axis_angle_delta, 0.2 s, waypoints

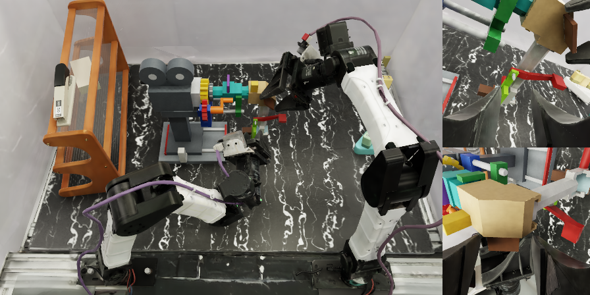R 374 -102 255, 27 71 -65, 0 -67 -74, 60. L 313 -49 188, 99 2 12, -4 -89 46, 32. Camera -172 -4 921, 52 4 -85, 2 -100 -4

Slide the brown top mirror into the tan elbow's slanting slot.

right position: -0.8 0.1 0.5; rotation: 0.59 0.39 0.71 0.4; gripper: 6.0
left position: 0.0 0.0 0.0; rotation: -0.97 -0.21 -0.07 0.1; gripper: 3.3
